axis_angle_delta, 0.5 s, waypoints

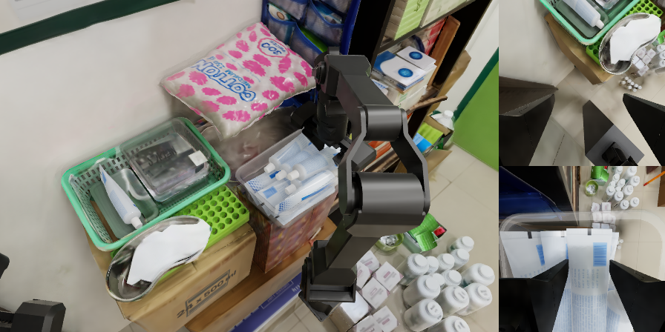R 195 -431 96, 0 -20 -98, -100 2 0, 45. L 212 160 200, 30 -29 -91, -71 -71 0, 86. Camera -60 -5 657, 48 -38 -79, -62 -78 0

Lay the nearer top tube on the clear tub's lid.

right position: -0.1 0.2 1.1; rotation: 0.62 0.73 -0.29 0.1; gripper: 0.0
left position: 0.0 0.0 0.0; rotation: -0.55 0.30 -0.78 0.1; gripper: 8.6
